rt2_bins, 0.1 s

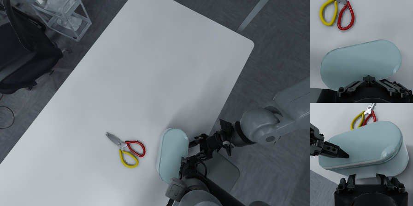R 272 -84 82, 18 58 -79, 46 -76 -45, 51. L 292 -53 146, 15 -23 -96, 31 -91 27, 0. Camera 436 -37 762, 12 -18 -98, -77 -63 2

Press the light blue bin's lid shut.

0 128 128 128 128 128 128 113 128 128 126 128 128 128 255
